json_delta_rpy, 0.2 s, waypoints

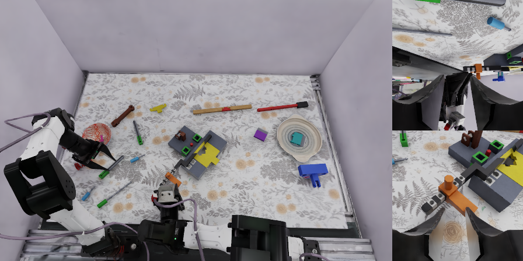R 196 106 75, 98 9 -19, 11 -99 11, 27. L 265 337 108, -14 -42 -90, 90 -43 6, 37. Camera -5 10 909, 46 2 -89, 2 -100 0

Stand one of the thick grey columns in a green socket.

{"right": {"position": {"x": 18.3, "y": 16.7, "z": 44.4}, "rotation": {"roll": 4.5, "pitch": 3.8, "yaw": 1.5}}, "left": {"position": {"x": 37.4, "y": 1.4, "z": -14.2}, "rotation": {"roll": 6.9, "pitch": -3.9, "yaw": -11.3}, "grip": 0.41}}
